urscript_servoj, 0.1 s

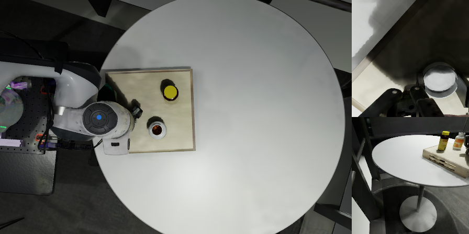R joints -23 8 19 -136 -1 142 37, 504 -43 66, 0 2 -100, 64 76 1, 39. Camera 666 -72 996, -1 7 -100, 100 7 0
servoj([-0.4096, 0.1389, 0.3252, -2.3804, -0.0158, 2.4748, 0.6497])
rq_move(141)

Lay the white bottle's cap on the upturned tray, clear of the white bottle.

servoj([-0.4142, 0.1274, 0.3236, -2.3899, -0.0223, 2.4756, 0.6293])
rq_move(254)
